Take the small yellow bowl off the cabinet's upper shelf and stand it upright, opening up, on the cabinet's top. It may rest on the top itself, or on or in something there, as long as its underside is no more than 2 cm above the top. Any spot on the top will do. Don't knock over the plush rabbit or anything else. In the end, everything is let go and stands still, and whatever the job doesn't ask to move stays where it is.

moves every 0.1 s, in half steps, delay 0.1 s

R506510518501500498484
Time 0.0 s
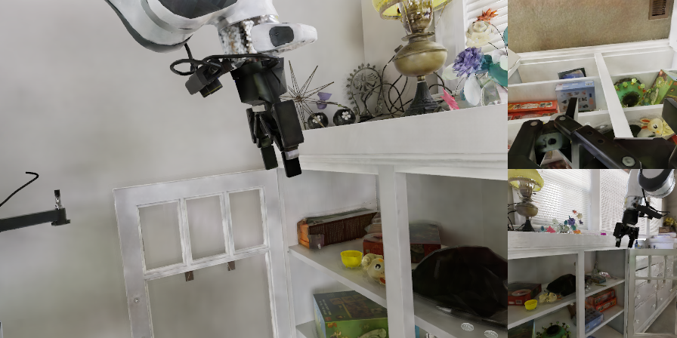C505 R510515380515598511472494596088e405408317

R514520534500502496484
R523532559500504494487
R529542577499506491500
R532540580499506491500
R537542584500508489500
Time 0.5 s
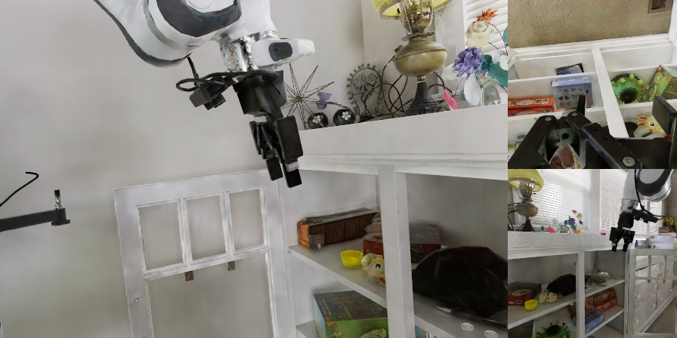C505 R511519387518598511472494596072e409407320

R541540586501508487500
R541540584499510487500
R542540587500510485500
R543540589500510485500
R542540587502510484500
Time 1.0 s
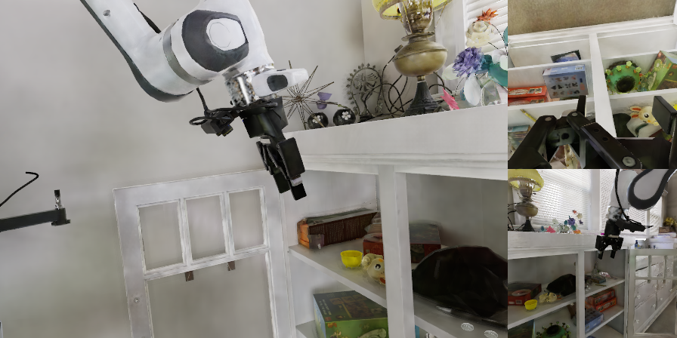C505 R516527404528595509476498597072e423407330

R543540589504512484500
R543542591504512484500
R540540592504512484500
R540540597505512483500
R542542597505512483500
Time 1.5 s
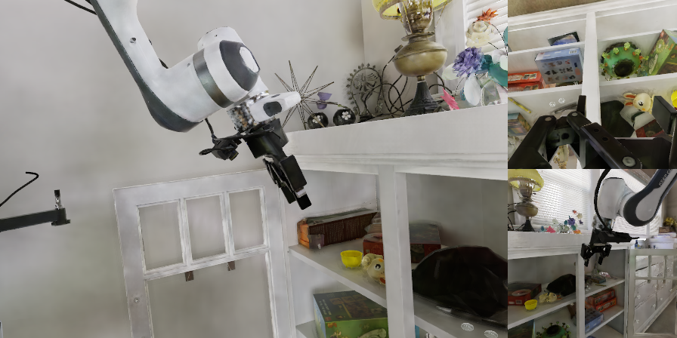C505 R521534418540591507481500598072e437410339

R541542595505512483500
R539542596502514484500
R540542597501514481500
R542540593501514481500
R544540594502514479500
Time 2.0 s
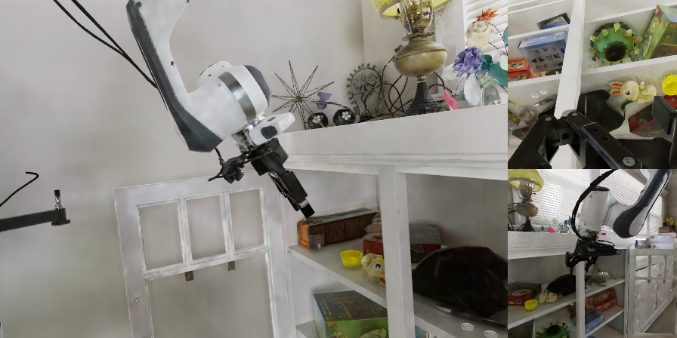C505 R525542434550587507486500599072e450416348

R546542592502514479500
R545542590500512478500
R547544591500512478500
R546546592500512478500
R547544591502512479500
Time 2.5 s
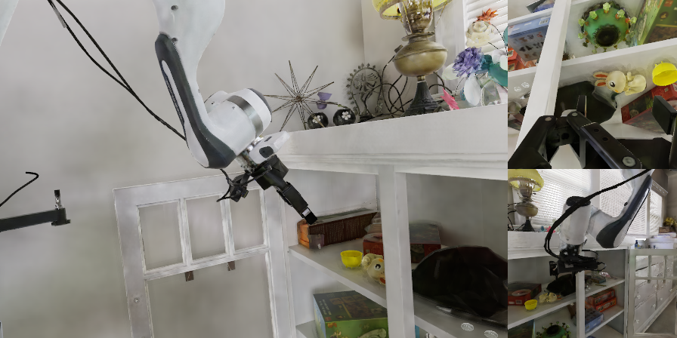C505 R530549449559580503493501600072e458426360

R549546591502512479500
R552546590502510479500
R551546588502510479500
R553548587501510481500
R555550587501510481500
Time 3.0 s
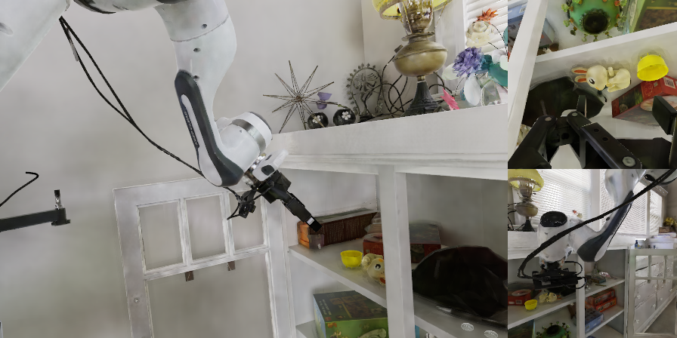C505 R536556462566575501498501600072e463438372

R556550586501508481500
R558552580501508481500
R557552571501508483500
R557546562502506486500
R551538555501506487500
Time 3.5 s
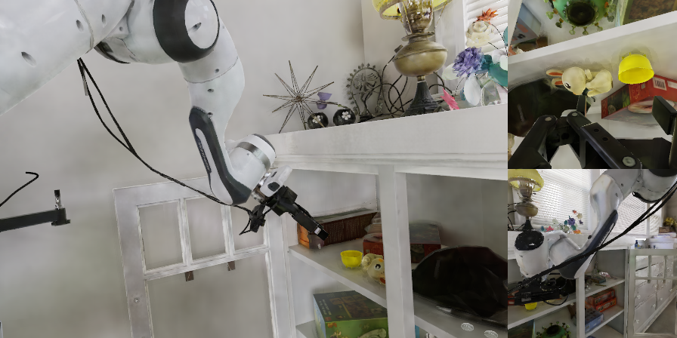C505 R543566475572570498502501600072e465454382

R542524541500504489500
R537518530499502491500
R534514523497500492500
R532512517497500492500
R529510514496498494500
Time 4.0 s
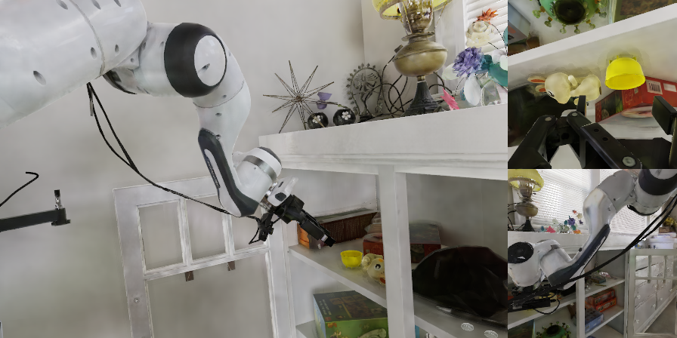C505 R548571480573568498505498600072e466465386

R525510512496498494500
R525510512496498494500
R523510512496498494500
R521508511496498494500
R518506509496498494500
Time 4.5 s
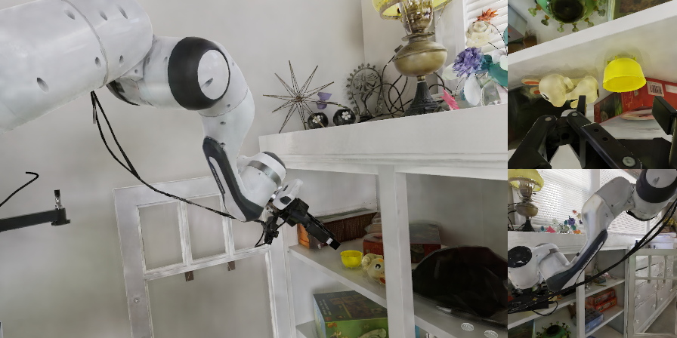C505 R552574481574567497505498600072e467470387

R513502510495498496500
R510498508495498496500
R508496507495498496500
R507496505495498496500
R507496503495498496500
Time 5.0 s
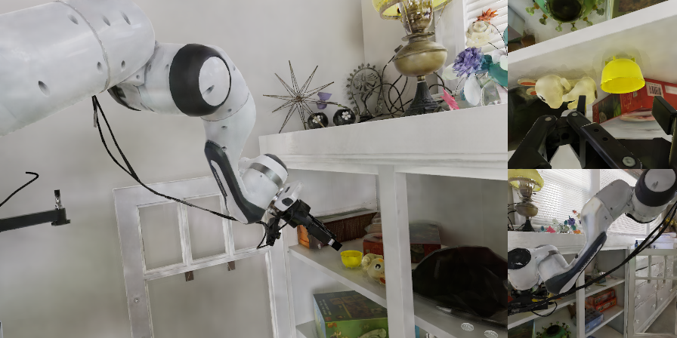C505 R552575482574567498505498600072e467472388

R506498502
hold
hold
hold
hold
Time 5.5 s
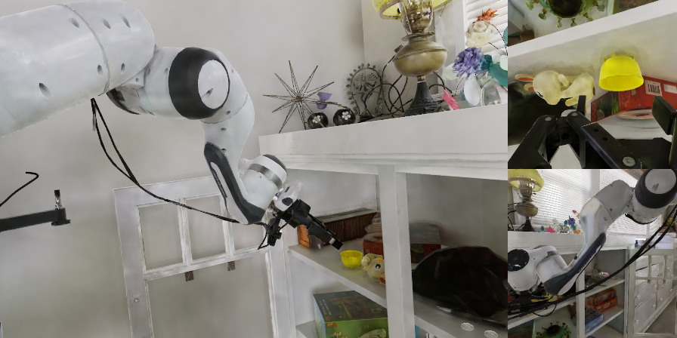C505 R553574483575566497504500600072e466473389

hold
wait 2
R507512505500504500500
R514524512500506500500
R526540515500510500500
R534548518500512500500
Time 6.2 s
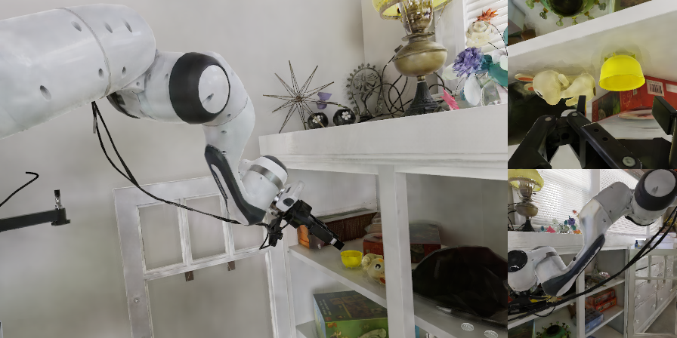C505 R555576483576565495506501600072e466478389

R534546516502512501500
R533542514502508501500
R532534511
R529526508
R526520506
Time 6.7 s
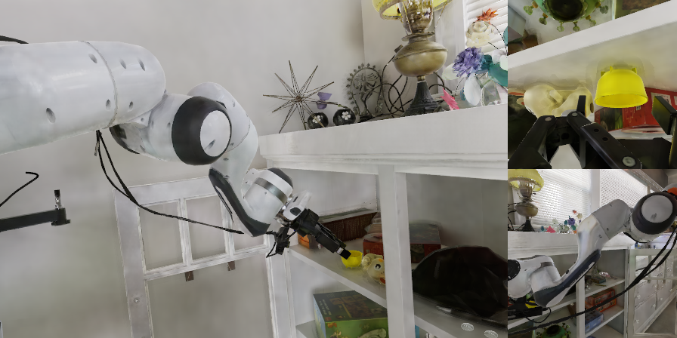C505 R560583484575565491510501599072e465492391

R522516505
R518514503
R517514501
R517514501
R513512499
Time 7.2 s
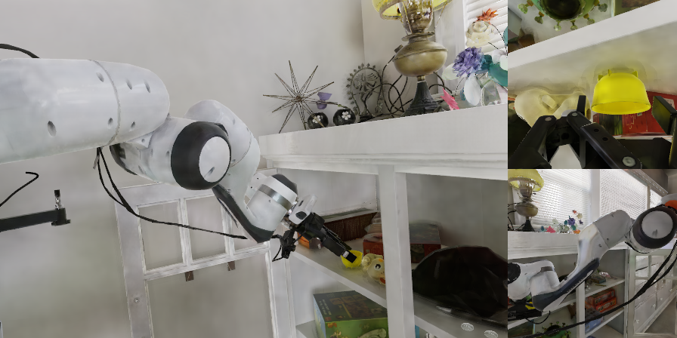C505 R563585485575565491510501599072e465500390

R509508499
R504506500
R503504499502502501460
R503502499501502503460
R502502496501502503460
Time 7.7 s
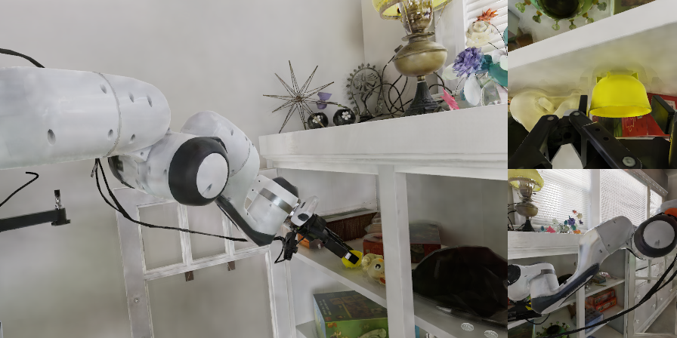C505 R564586485576565492510501599064e463505390

R501504498501502503460
R501504498501500503460
R501502498502500501460e503496499
R501502498
Re503494499
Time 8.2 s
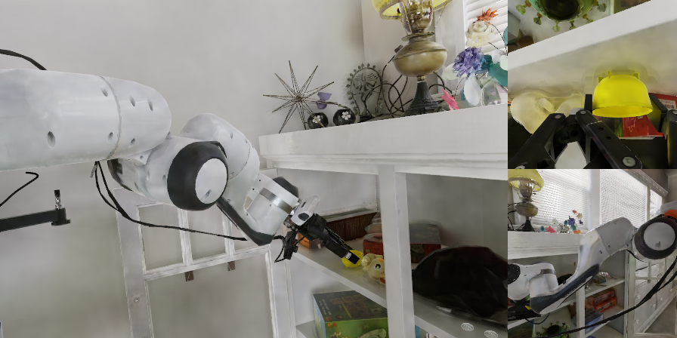C505 R564586485575566491511500599060e463507390

hold
R499502497
R499502497
R499502497e499496502
R499502497e499496502
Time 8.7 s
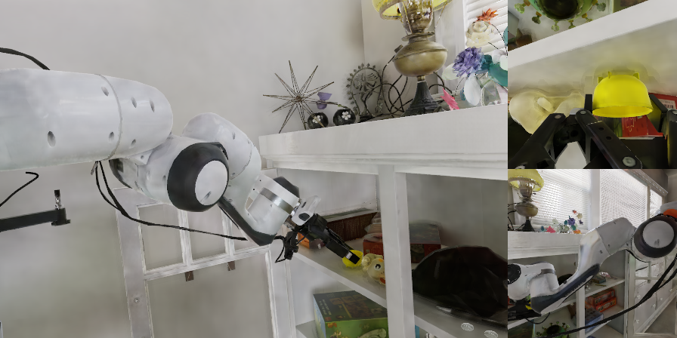C505 R565586485575565492510500599060e464506390

R499502497
hold
hold
hold
hold
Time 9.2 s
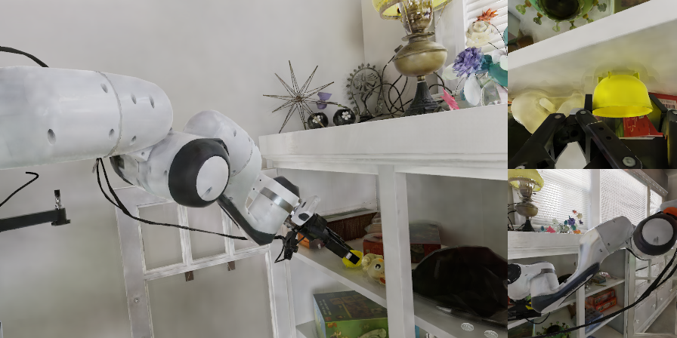C505 R564586484575565491511500599060e464505390

hold
hold
R498502504
R498502504
R498502504
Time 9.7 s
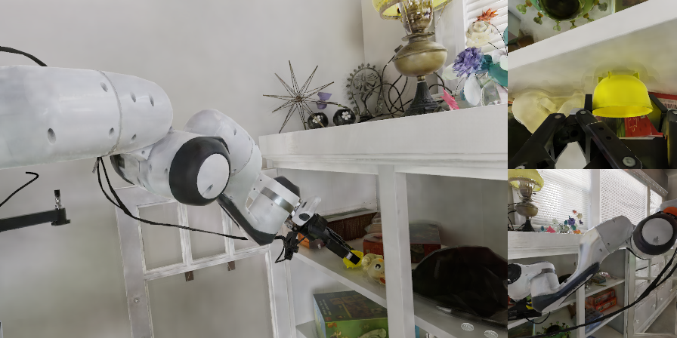C505 R565586484575565491511500599060e465503390

R494484500
R488466497
R470438483
R456408471
R437384453498496499490
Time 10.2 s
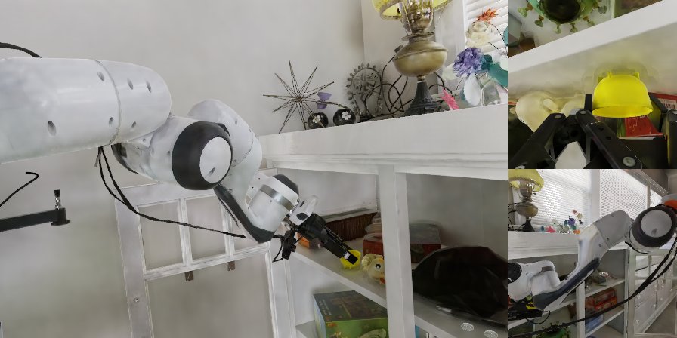C505 R562583484575566492512498599060e465493389

R414382435494492500490
R382414408488488504490
R376496397479488509490
R396540399472486510490
R391538397477486508490
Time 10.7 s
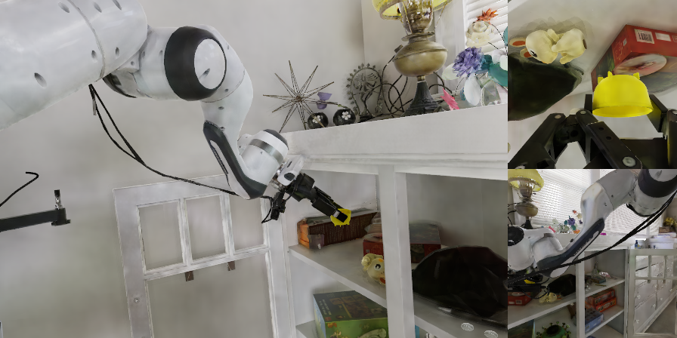C505 R556558482577564495513493599060e466464386

R402476423488484502490
R404406444497482497490
R405362452500482494490
R427378468502484494490
R424380469502482494490
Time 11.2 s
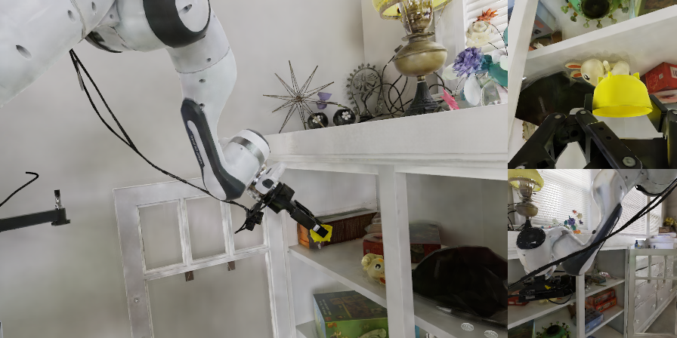C505 R540559466574567493508502600060e461446380

R423382471502482494490
R420372469502480496490e432390423
R427354472504478495490
R433340475502478494490
R444330477502478496490
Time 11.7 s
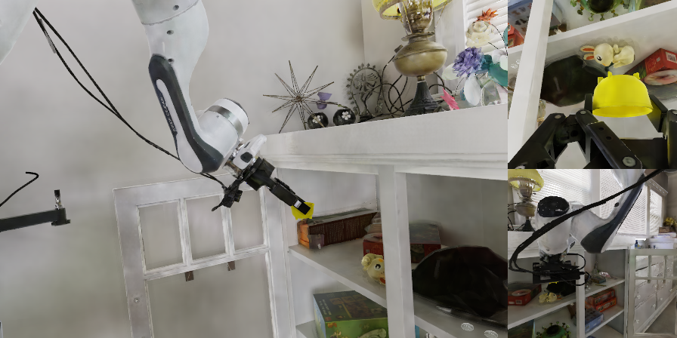C505 R528541458574567498502500600060e452428368

R456328482499476497490
R470326488497476497490
R481328492498476495490
R492330499498476495490
R498330504496476494490
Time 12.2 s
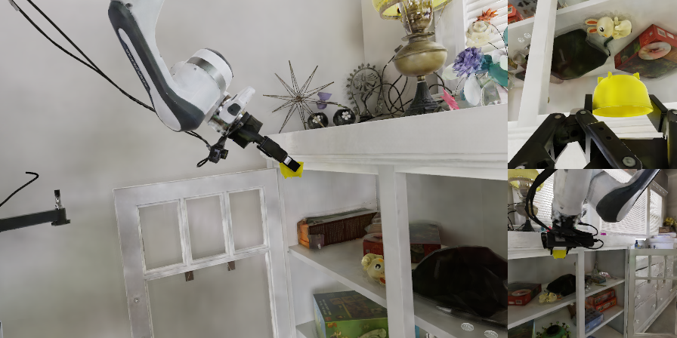C505 R524512451574567505494498600060e439414351

R511334511496476494490
R522336515496476494490
R547350528496476494490
R571362538496476494490
R587396551496478494490
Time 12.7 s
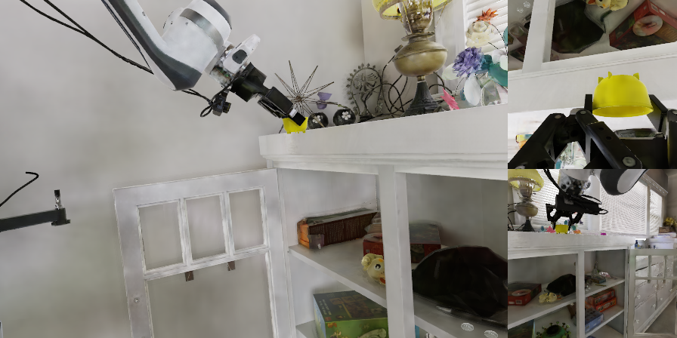C505 R530487449573567511487498599060e433409342

R596428561496480494490
R593452568496482494490
R593476579496482494490
R591488583496484494490
R588492581496484494490
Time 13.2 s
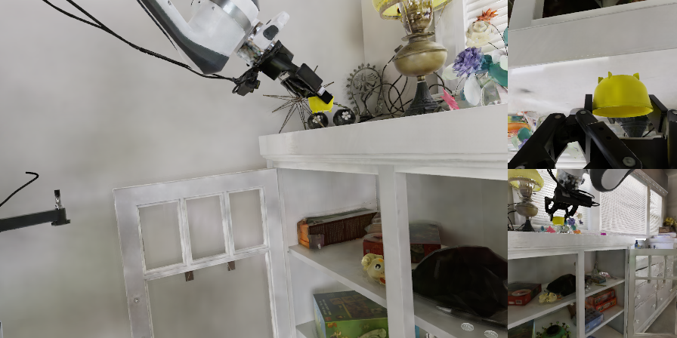C505 R547482452573567514482498598060e439411345

R567488573496486494490
R554494568496488494490
R541496562496488494490
R535498557497488492490
R530496553497488492490
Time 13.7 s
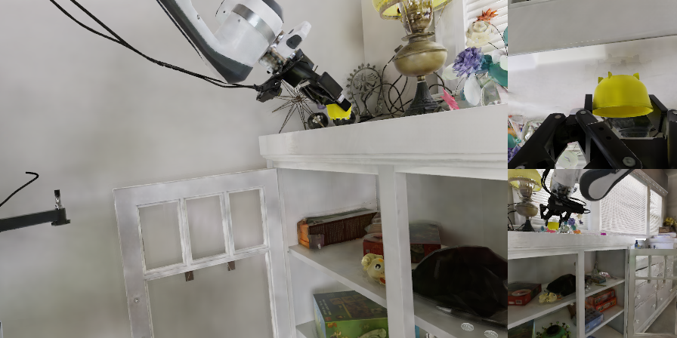C505 R556487456572568515482498598060e447416350

R529492551497488492490
R524482547497488490490
R519480544496488490490
R515486543496488490490
R513492542496488490490
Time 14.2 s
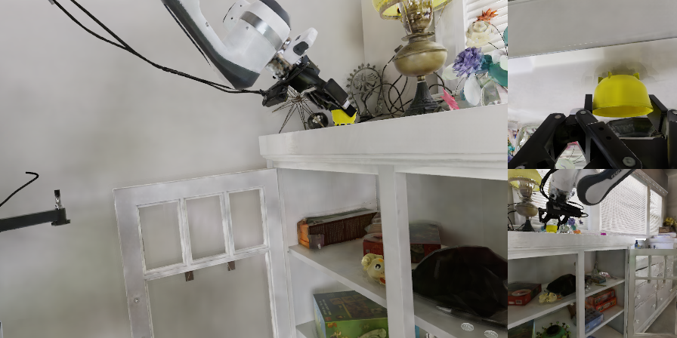C505 R558489457572568515481498598060e449417352

R513498542497488492490
R511500541497490492490
R510500539497490492490
R510500539497490492490
R508500538497492492490
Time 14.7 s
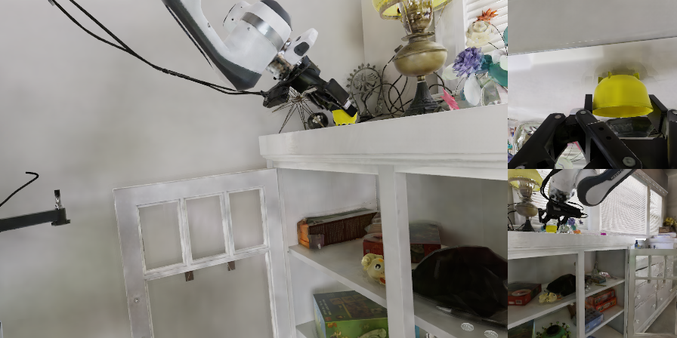C505 R559489458572567516480499598060e450418353

R508500538498492495490
R508500538498492495490
R505500536498494495490
R502500531499494497490
R498500521
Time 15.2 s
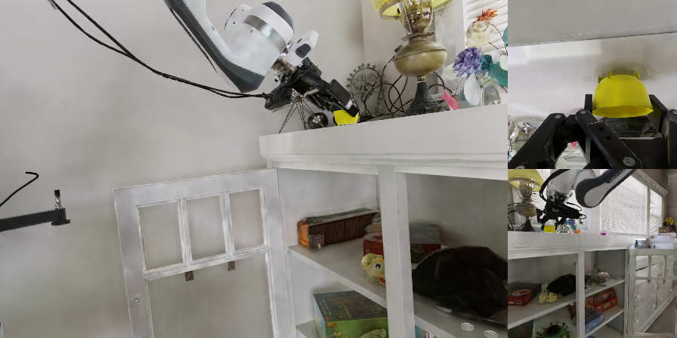C505 R560489461574566517477500597060e451419354

R495500511
R495500502
R494500498
R495500496
R495500496
R495500496
R495500496
R495500496
R498500495
R498500495
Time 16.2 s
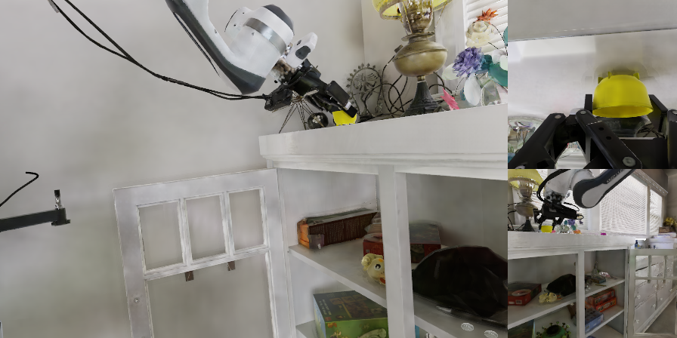C505 R560489463573565518476500597060e452420355

R499500493
R499500493
R499500493500502500529
R499500493500502500529
R497498492500502500529
R500490496500502500521
R489466495503502499511
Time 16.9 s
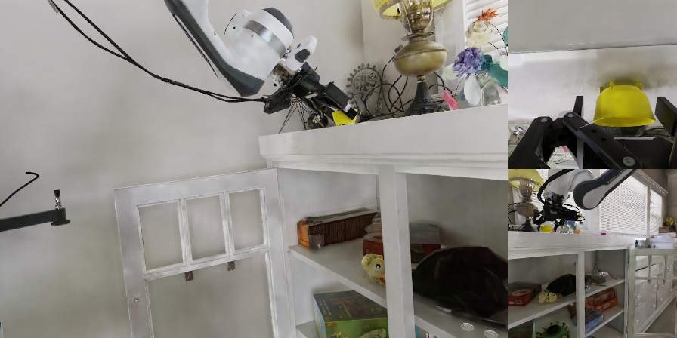C505 R559491463573567517476501597087e451419355

R475450492
R451428487
R432414476
R427410472
R430414469
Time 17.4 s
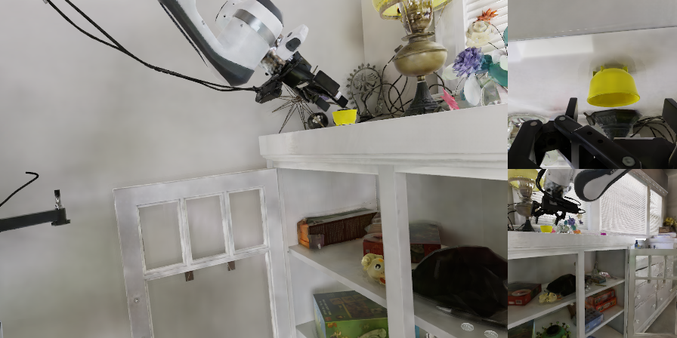C505 R553483463573566519476499597089e448417352

R453440472
R473466476
R490486483
R497496490
R500496494
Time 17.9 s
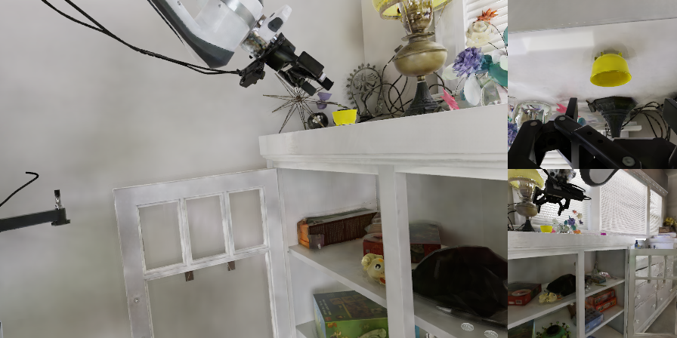C505 R546475460573566518476499597089e441413347

R500492494
R500490496
R502490496
R501492498
R500496500
